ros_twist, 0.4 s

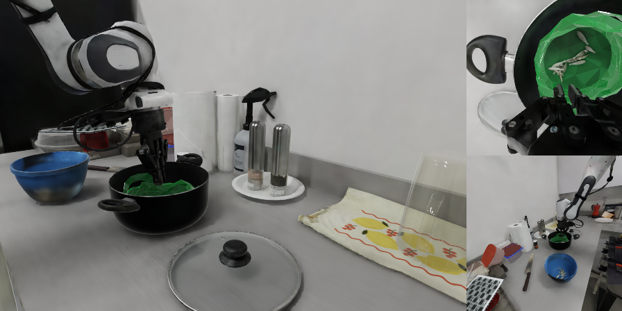R 569 -18 114, 4 -15 -99, 80 60 -6, 16. Camera 239 -596 368, 68 68 -29, 71 -70 2

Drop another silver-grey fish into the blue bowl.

twist: {linear: {x: 0.008, y: -0.018, z: -0.016}, angular: {x: 0.00, y: 0.00, z: 0.00}}
gripper: {position: 0.016}
